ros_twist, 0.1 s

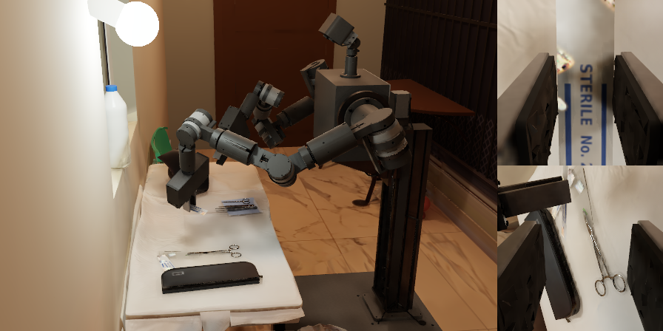R 441 49 228, 50 58 -64, -28 -59 -76, 30. L 544 186 127, 0 -46 -89, -59 -71 37, 21. Camera 526 1775 833, -10 -93 -34, -99 10 0

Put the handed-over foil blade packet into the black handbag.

right_twist: {linear: {x: 0.000, y: 0.000, z: 0.000}, angular: {x: 0.00, y: 0.00, z: 0.00}}
right_gripper: {position: 0.030}
left_twist: {linear: {x: -0.070, y: -0.150, z: 0.097}, angular: {x: -0.43, y: 0.40, z: 0.32}}
left_gripper: {position: 0.017}
